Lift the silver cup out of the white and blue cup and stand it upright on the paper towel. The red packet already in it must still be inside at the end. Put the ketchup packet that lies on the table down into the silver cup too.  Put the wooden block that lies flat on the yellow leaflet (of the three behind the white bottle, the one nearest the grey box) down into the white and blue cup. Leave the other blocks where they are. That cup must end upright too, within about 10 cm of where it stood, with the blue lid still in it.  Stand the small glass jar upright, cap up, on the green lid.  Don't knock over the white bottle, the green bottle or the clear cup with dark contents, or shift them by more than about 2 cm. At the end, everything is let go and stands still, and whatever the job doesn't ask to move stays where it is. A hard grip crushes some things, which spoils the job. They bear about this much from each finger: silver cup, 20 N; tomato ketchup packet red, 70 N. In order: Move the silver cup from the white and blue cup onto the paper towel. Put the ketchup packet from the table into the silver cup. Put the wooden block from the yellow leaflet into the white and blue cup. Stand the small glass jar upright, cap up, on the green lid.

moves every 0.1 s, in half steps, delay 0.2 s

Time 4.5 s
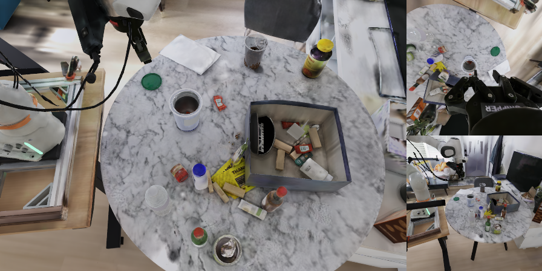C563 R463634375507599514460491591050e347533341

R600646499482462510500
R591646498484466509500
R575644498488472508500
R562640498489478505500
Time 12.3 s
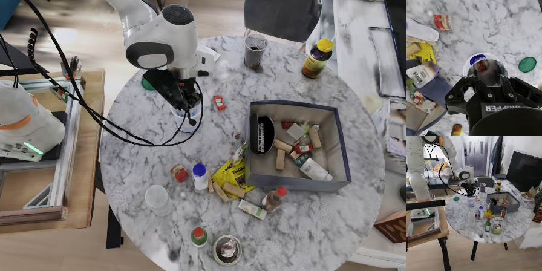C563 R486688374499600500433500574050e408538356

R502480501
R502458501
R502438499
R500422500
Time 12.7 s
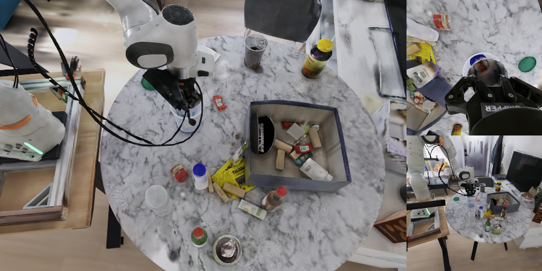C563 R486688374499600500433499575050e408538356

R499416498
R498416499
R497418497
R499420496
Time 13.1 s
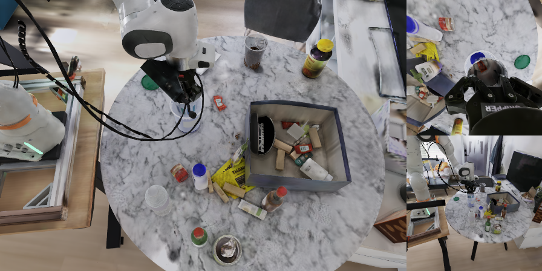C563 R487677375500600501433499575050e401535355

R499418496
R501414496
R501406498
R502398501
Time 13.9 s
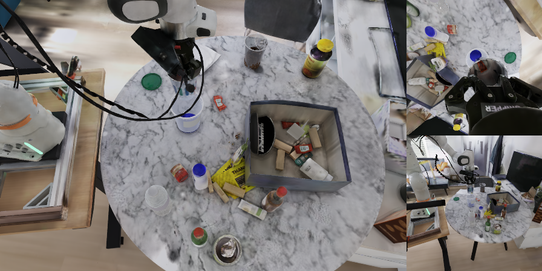C563 R486652377500600502433499575050e385530351

R518554630494498502500
R525578639495496504500
R538588639
R544592639
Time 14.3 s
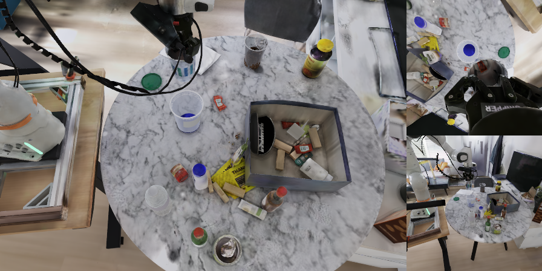C563 R485650394500600502433499574050e386531354

R548590638
R548590640495498497500
R548588640495496497500
R549588642495496497500
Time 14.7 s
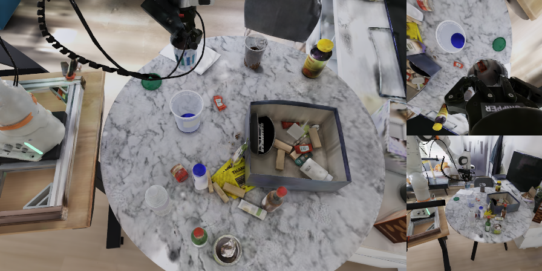C563 R486660412498600502433497574050e397534360

R549590644495496497500
R549592644494498495500
R548596640496498495500
R547602636496498495500
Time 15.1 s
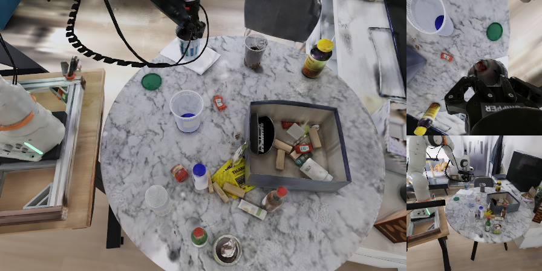C563 R488671433498600502432497573050e409542370

R545606608496496495500
R541610582494496495500
R539598547494498495500
R537584525494498493500
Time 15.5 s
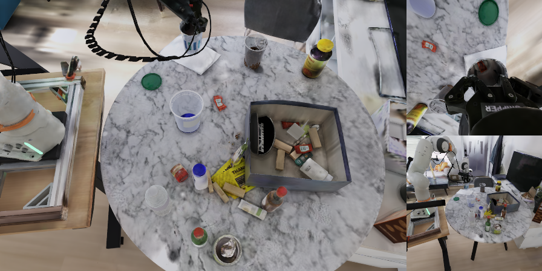C563 R490684454497600502431497573050e419555382

R533566511496498493500
R529554506495498491500
R526538505495496491500
R524528503493496492500
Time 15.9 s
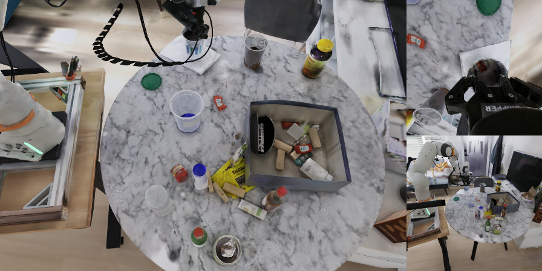C563 R492694458496600502432496573050e424563386

R523520501493496492491
R523518501494496493491
R521518500494496493493
R519520501494496493500
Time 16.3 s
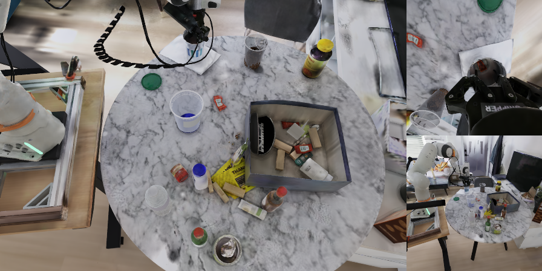C563 R492696458497600502432496573044e425565387

R515520500494498493500
R511514501
R507508502
R505500503
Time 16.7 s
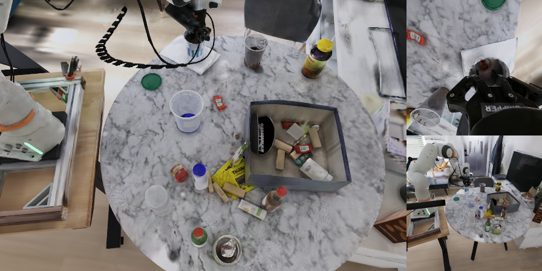C563 R494698458499600500431499572041e425566388

R504496499
R501496498
hold
hold
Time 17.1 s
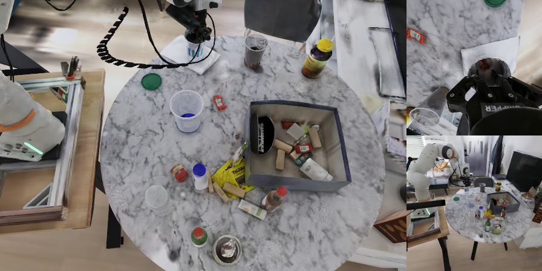C563 R495699459500600499431501572041e426567389

R497498497
R497498497
R497498497
R497498497
R497498497
R497498497
R497498497
R497498497
R495498497
R495498497
R496498499
R498498499
hold
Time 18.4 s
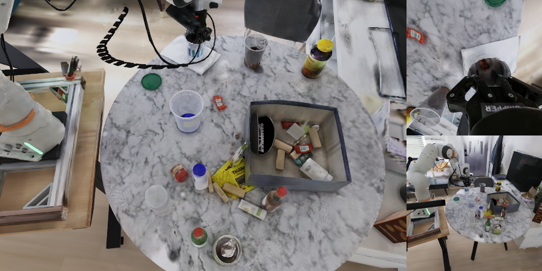C563 R495699458500600499431501572041e426567389

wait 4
R499480502
R499460502
R498440501
R495430497
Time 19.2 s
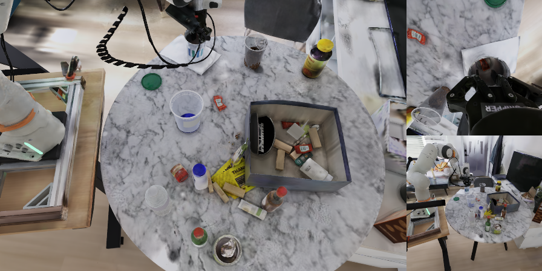C563 R495698458501600500431501572041e425566388

R493418492
R490412488497498505500
R494406479493492504520
R497404470489486503520
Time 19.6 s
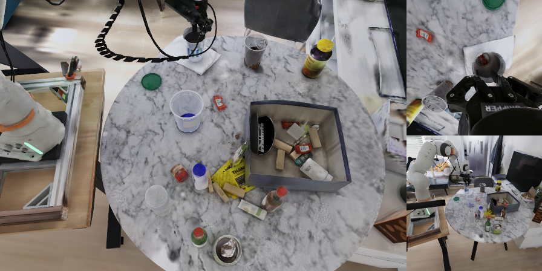C563 R496690459502600500431501572041e423562387

R506418450480472502517
R515434433471462500507
R526472413463450503500
R537504401455444503500
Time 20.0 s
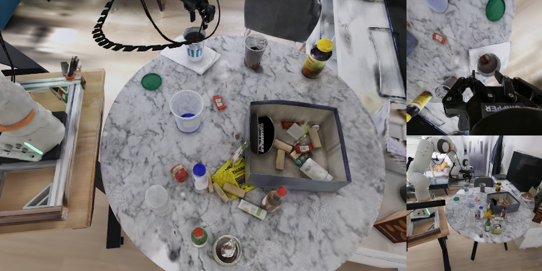C563 R497676456502600496428504569061e419556383

R546542394452438506500
R550568395448438509500
R551592399448438514500
R554604402447438518500
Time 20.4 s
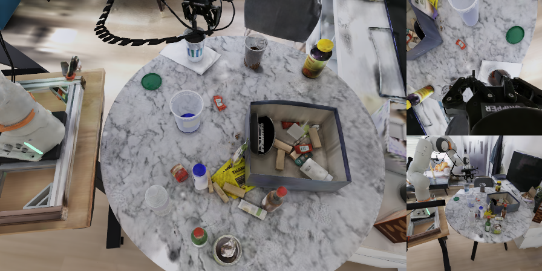C563 R501673438507596474411518543061e419555382

R555606406446442521500
R558606409446444522500
R556602416449450524500
R556600423451454523500
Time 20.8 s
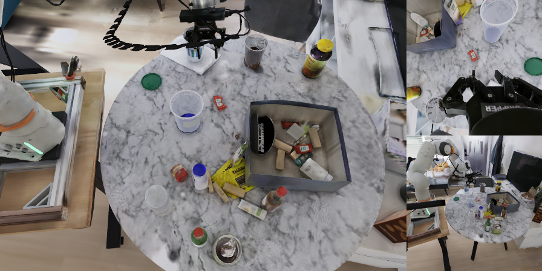C563 R506687420511588453402518510061e424562386

R553598432456462521500
R549596441462466520500
R540584461473476514500
R534572475480484510500
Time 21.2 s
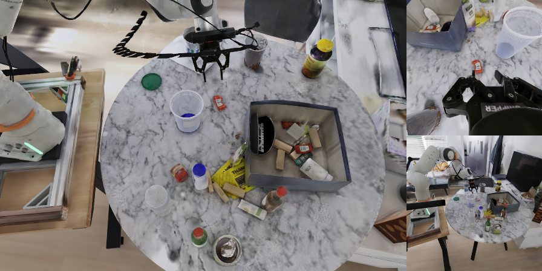C563 R512702406514577437401507486061e430574390

R527546492487490506500
R524524503491492505500
R521510508492494502500
R517502509494494502500
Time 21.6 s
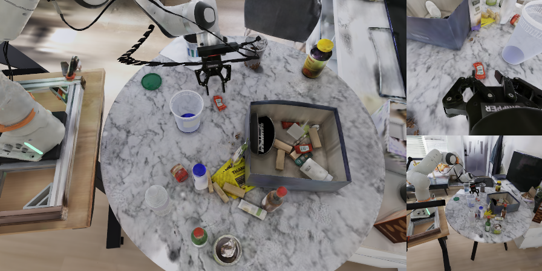C563 R514712401515572433402501479061e433583392

R515502508494496502500
R514504506492496502500
R512506505494496502500
R508508506
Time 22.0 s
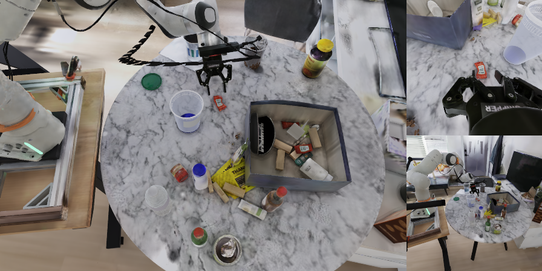C563 R515712401516572433402501478061e433584392

R505506503
hold
hold
hold
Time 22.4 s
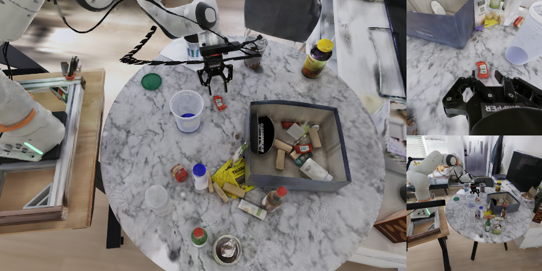C563 R516713402517570431403500476061e433587394

R496498501
R494500500
R494500500
R494500500
R494500500
R494500500
R494500500
R496498499
R496498499
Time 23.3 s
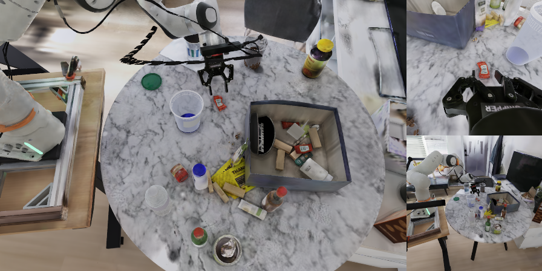C563 R517713402517570431403500476061e433587394

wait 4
R500510494501494502500
R502522487501488502500
R505534488502488499500
R507538489501488498500
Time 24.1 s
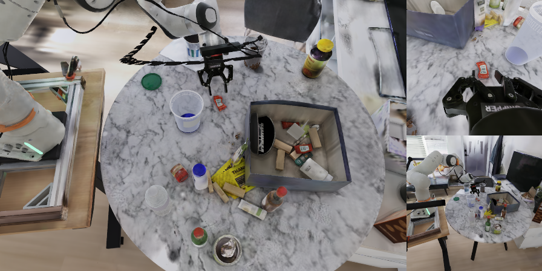C563 R516713402516570431403499476061e433587394

R510532493499490496500
R513528496499492496500
R516524499498492494500
R519520501500494494500
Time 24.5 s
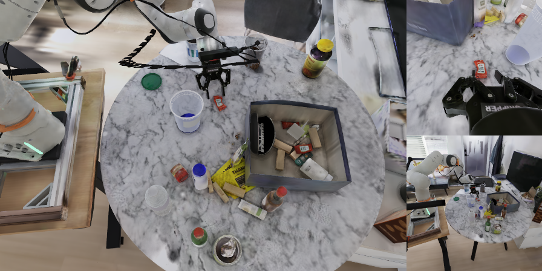C563 R514717400516571432403497474061e433587393

R521516500500494494500
R521514500500494494500
R521514500500494494500
R521514500498494494500
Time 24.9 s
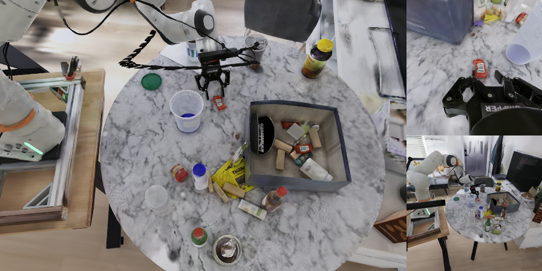C563 R514718400516571432404497474061e433587394

R516512499498496494500
R513510500
R511506503
R509502503
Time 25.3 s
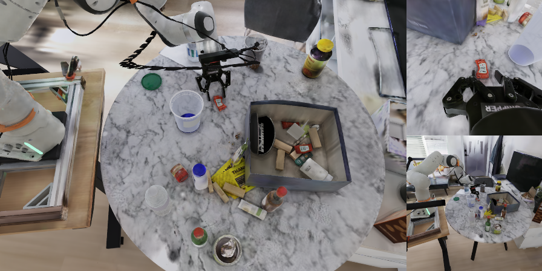C563 R515719400519571432404498471061e434588394

R506500505
R503498503
hold
hold
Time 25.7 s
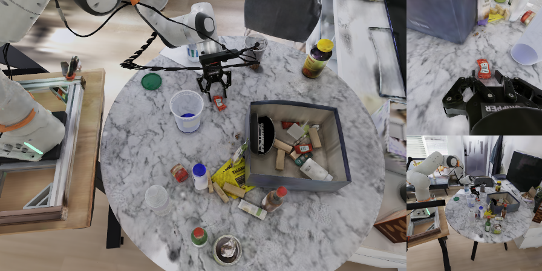C563 R516720400520571432404500471061e434589394

hold
hold
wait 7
R499498498500500500460
R499500498500500500460
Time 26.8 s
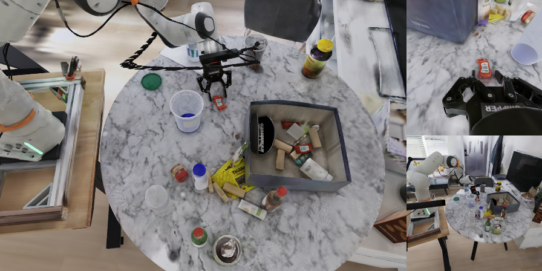C563 R516720400520571432404500471061e434589394

R500500500500500500460
R498502499500500500460
R496502499501500502463
R496504499501500502469
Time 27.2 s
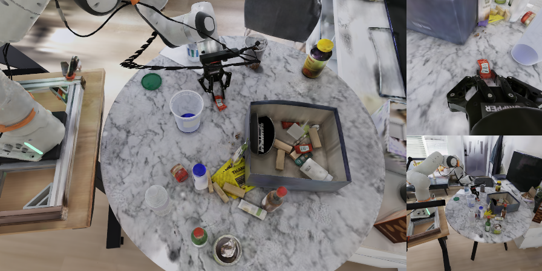C563 R517719400521570432404500471038e434589394

R496504499501500502469
R496504499501500502469
R496504499
R496504499
R496504499
R496504499
R496504499
R496504499
R496504499
R496504499
R496504499
R496504499
R496504499
R496504499
R494476500
R494450500502500501490
R488412516511508495490
R487374533519514486490
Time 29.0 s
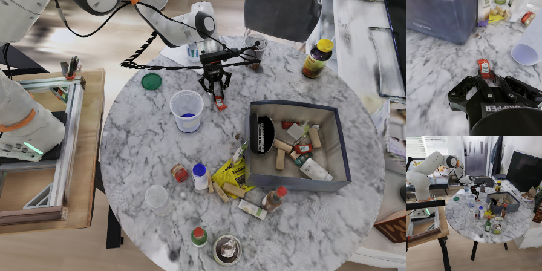C563 R517719400520570432404500471032e433588394

R477352561534528475490
R464346582547538467490
R455358593556548464490
R448374597562552463490
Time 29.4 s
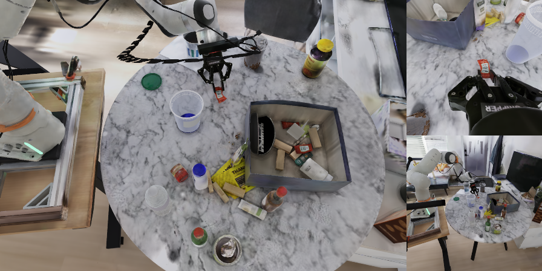C563 R516707405521574437403509479032e431579392

R447392595562556465490
R447404593563558466490
R449410593563562473490
R451410594561564475490
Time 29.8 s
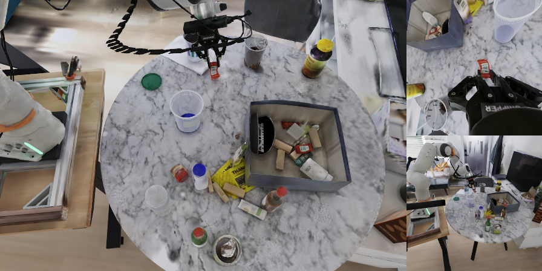C563 R511691421521587455405529510032e423563387

R453410595563564479490
R454410597561564482490
R454414597562566485490
R453418595562566490490
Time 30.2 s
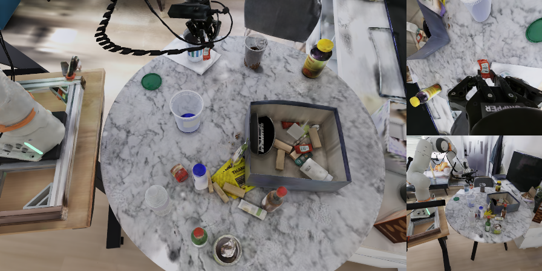C563 R505681437521595477418530548032e417554383

R455440593561566494490
R457460592560566499490
R469494564544548499490
R481520535527530500490
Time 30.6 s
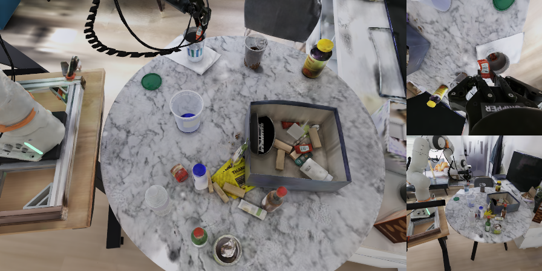C563 R499673452522598500440514579032e413549381

R492516515515516500490
R501506510510510499490
R507492508508506498490
R509484508505506496490
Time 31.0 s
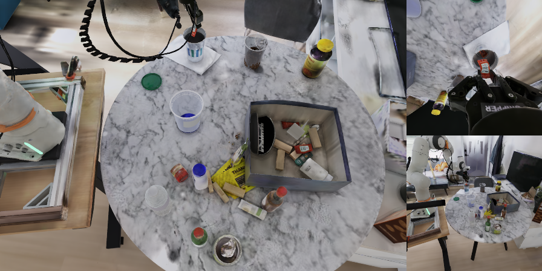C563 R495676458521597509453502588032e412549381

R509482508505504496490
R508482506505504496490
R507484504
R504486501
